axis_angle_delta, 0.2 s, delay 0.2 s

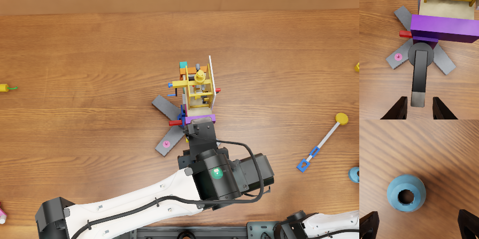R 155 -515 52, 22 12 -97, 58 -81 4, 77. L 183 -11 231, 55 10 -83, 18 -98 0, 25. Camera 21 36 913, 34 -1 -94, -2 -100 0

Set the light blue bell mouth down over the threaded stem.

right position: 0.1 1.6 -2.4; rotation: 0.92 0.36 -0.14 2.5; gripper: 7.8
left rotation: 0.94 0.34 -0.03 0.1; gripper: 2.5
